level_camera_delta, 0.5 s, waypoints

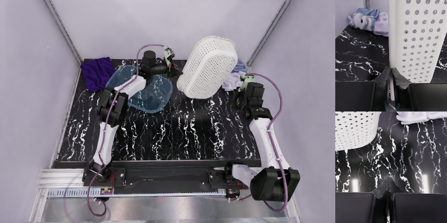R 354 758 478, 2 61 80, 100 3 -5, 0. L 100 762 655, 97 8 23, 24 -16 -96, 6. Camera 958, 3 88 47, 100 -4 0

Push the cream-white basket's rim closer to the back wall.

R464551543510491500500 L495495535485486487494
